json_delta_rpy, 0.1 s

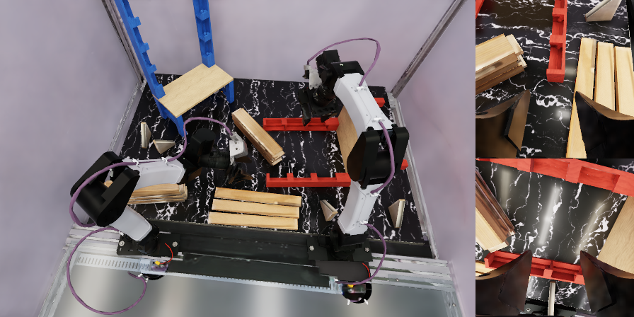R 399 -236 170, 31 10 -94, 26 -97 -2, 61. L 230 -16 114, 9 -95 -30, -100 -9 0, 55. Camera -193 -1 899, 51 3 -86, 3 -100 -1

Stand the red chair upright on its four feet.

{"right": {"position": {"x": -1.2, "y": -11.0, "z": 1.8}, "rotation": {"roll": -0.2, "pitch": 0.0, "yaw": -1.1}, "grip": 0.70}, "left": {"position": {"x": -0.8, "y": 0.6, "z": -1.1}, "rotation": {"roll": 0.2, "pitch": 0.3, "yaw": 0.0}, "grip": 0.65}}
